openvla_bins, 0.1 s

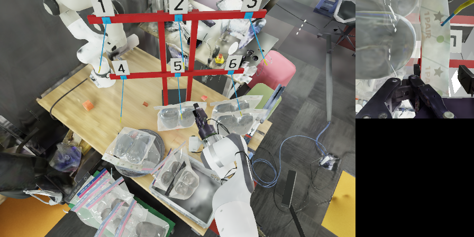R 84 -47 1081, -38 -81 44, -2 -47 -88, 56. Camera 1439, 1 -50 -86

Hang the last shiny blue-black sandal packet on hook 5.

124 147 120 127 130 121 162
